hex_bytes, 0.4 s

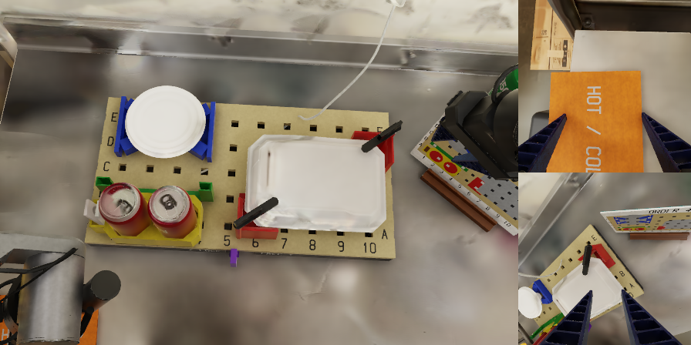R 281 616 262, -9 94 33, 73 29 -62, 39. L -345 841 40, -50 86 -9, -6 7 100, 100. Camera 857, 3 94 34, 100 -3 0

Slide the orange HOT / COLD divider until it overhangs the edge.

8008008008008008009C57FB77B80885B7FD76C08E
